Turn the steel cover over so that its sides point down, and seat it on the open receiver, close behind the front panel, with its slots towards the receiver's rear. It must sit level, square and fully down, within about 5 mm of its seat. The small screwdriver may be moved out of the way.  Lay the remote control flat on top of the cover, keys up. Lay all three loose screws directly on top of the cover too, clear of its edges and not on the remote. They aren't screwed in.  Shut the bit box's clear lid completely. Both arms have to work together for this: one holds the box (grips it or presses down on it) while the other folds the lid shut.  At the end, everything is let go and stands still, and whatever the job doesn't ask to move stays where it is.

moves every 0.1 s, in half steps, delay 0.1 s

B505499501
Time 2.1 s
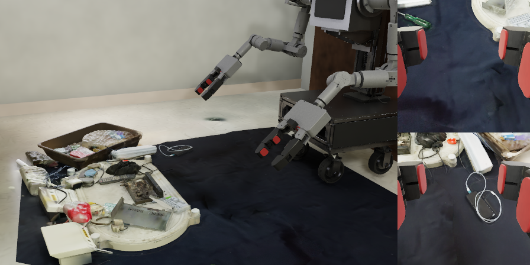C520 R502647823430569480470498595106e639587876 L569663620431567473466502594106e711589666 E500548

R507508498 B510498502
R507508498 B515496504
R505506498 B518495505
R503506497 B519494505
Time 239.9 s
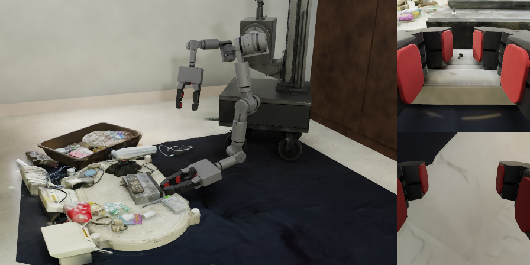C520 R477698924487595473409499541106e550598984 L455734687412520458458505590041e555644743 E500548

hold
hold
hold
hold
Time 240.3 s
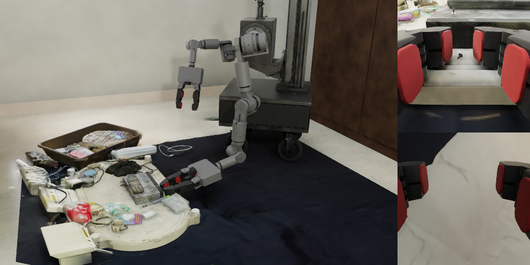C520 R477698924487595473409499541106e550598984 L455734687412520458458505591041e555644743 E500548

hold
hold
hold
hold
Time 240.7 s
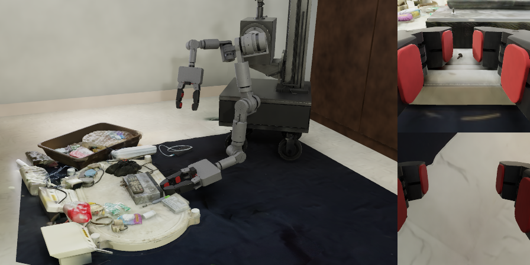C520 R477698924487595473409499541106e550598984 L455734687412520458458505591042e555644743 E500548

hold
hold
hold
hold
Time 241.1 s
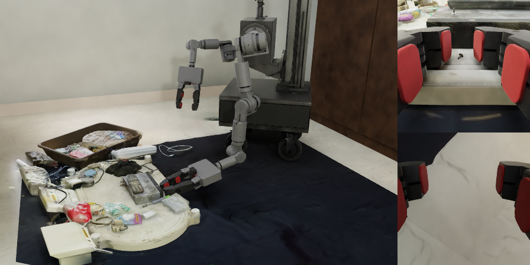C520 R477698924487595473409499541106e550598984 L455734687412520458458505590042e555644742 E500548

hold
hold
L500502500500500500505
hold
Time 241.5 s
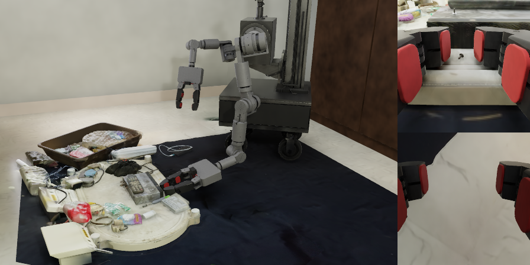C520 R477698924487595473409499541106e550598984 L455734687412520458458505590040e555644742 E500548

hold
L500500500500500500505
hold
hold
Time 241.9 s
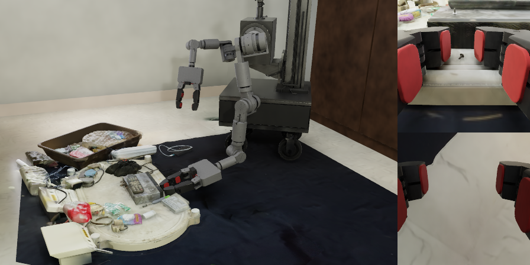C520 R477698924487595473409499541106e550598984 L455734687412520457457505590038e555644742 E500548

hold
L500502500500500500506
hold
hold
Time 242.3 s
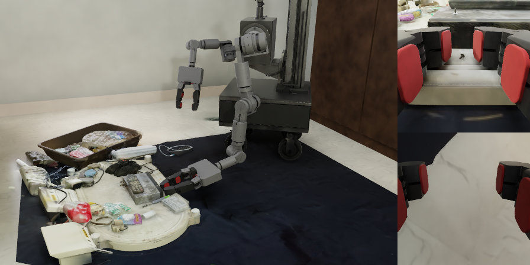C520 R477698924487595473409499541106e550598984 L455734687412520457457505590035e555644742 E500548

hold
hold
hold
hold
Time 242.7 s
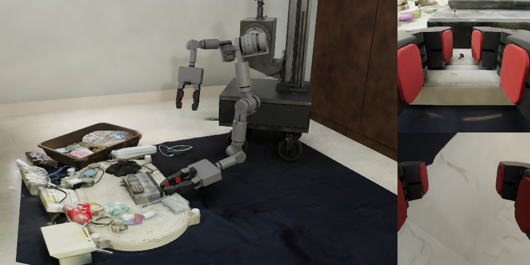C520 R477698924487595473409499541106e550598984 L455734687412520457457505590038e555644742 E500548

hold
hold
hold
hold
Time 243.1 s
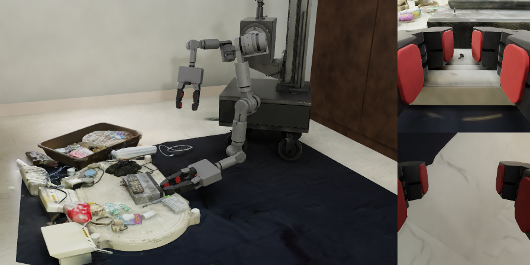C520 R477698924487595473409499541106e550598984 L455734687412520457457505590042e555644742 E500548

hold
hold
hold
hold
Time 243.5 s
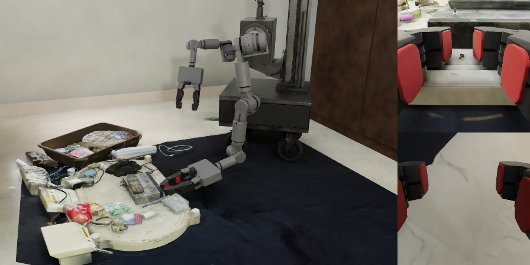C520 R477698924487595473409499541106e550598984 L455734687412520457457505590042e555644742 E500548

hold
hold
hold
hold
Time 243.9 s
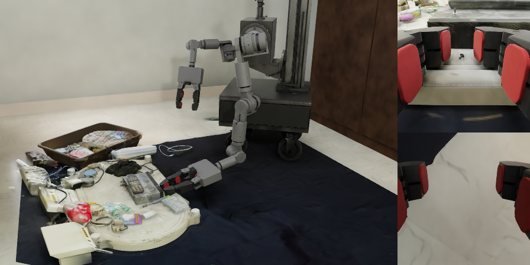C520 R477698924487595473409499541106e550598984 L455734687412520457458505590040e555644742 E500548

hold
hold
hold
hold
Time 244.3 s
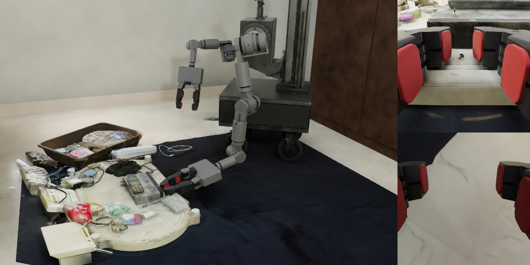C520 R477698924487595473409499541106e550598984 L455734687412520457458505590036e555644742 E500548

hold
hold
hold
hold
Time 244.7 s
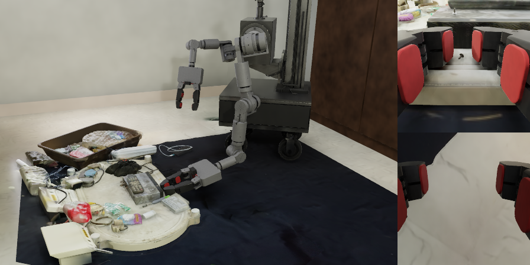C520 R477698924487595473409499541106e550598984 L455734687412520457457505590040e555644742 E500548

hold
hold
hold
hold
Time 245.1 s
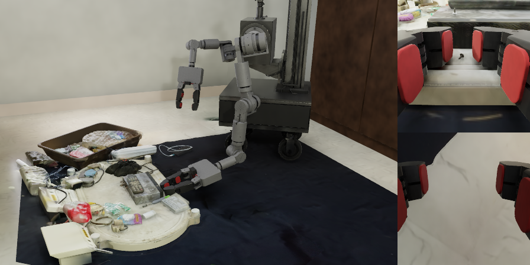C520 R477698924487595473409499541106e550598984 L455734687412520457457505590042e555644742 E500548

hold
hold
hold
hold
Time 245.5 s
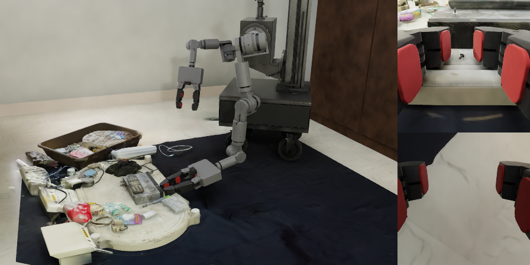C520 R477698924487595473409499541106e550598984 L455734687412520457457505590041e555644742 E500548

hold
hold
hold
hold
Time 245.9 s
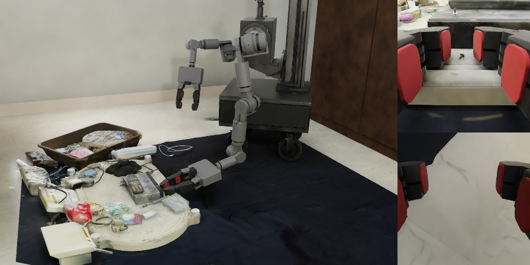C520 R477698924487595473409499541106e550598984 L455734687412520457458505590039e555644742 E500548

hold
hold
hold
hold
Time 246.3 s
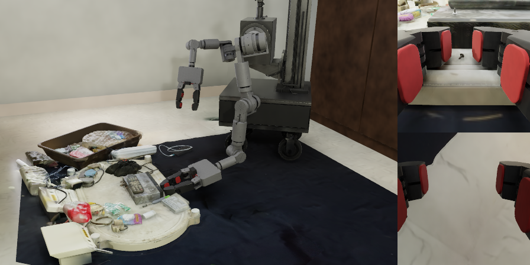C520 R477698924487595473409499541106e550598984 L455734687412520457457505590037e555644742 E500548

hold
hold
hold
hold
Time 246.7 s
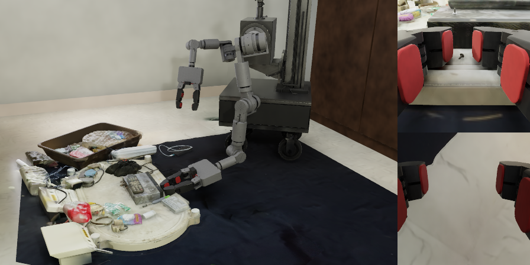C520 R477697924487595473409499541106e550598984 L455734687412520457457505590040e555644742 E500548

hold
hold
hold
hold
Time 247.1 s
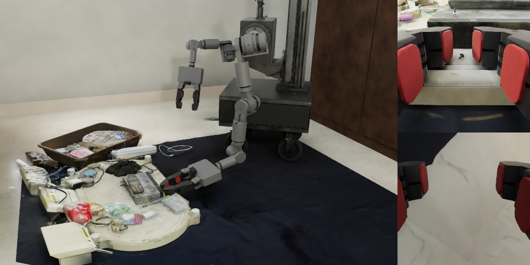C520 R477698924487595473409499541106e550598984 L455734687412520457457505590042e555644742 E500548

hold
hold
hold
hold
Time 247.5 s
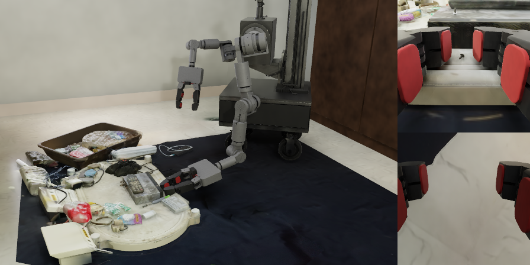C520 R477697924487595473409499541106e550598984 L455734687412520457457505590042e555644742 E500548

hold
hold
hold
hold
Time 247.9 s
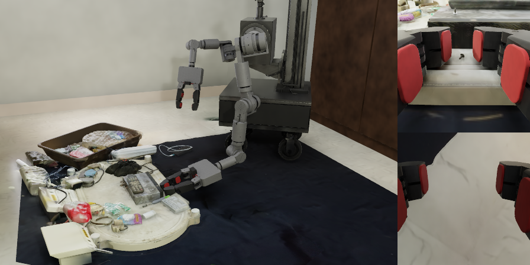C520 R477697924487595473409499541106e550598984 L455734687412520457457505590042e555644742 E500548

hold
hold
hold
hold
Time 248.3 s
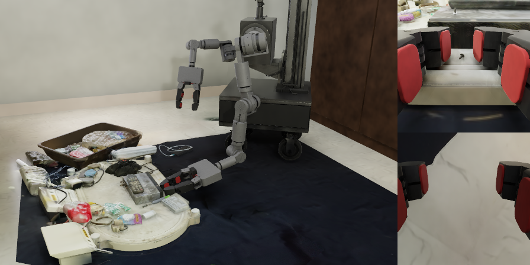C520 R477697924487595473409499541106e550598984 L455734687412520457457505590041e555644742 E500548

hold
hold
hold
hold
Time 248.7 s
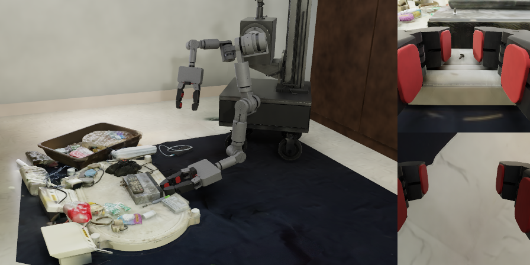C520 R477697924487595473409499541106e550598984 L455734687412520457457505590037e555644742 E500548

hold
hold
hold
hold
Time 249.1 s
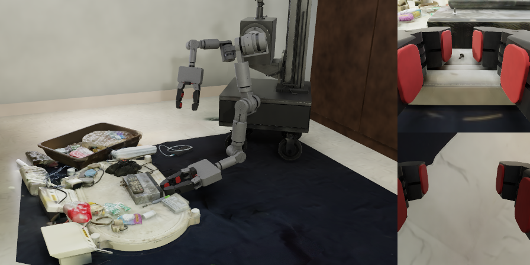C520 R477697924487595473409499541106e550598984 L455734687412520457457505590037e555644742 E500548

hold
hold
hold
hold
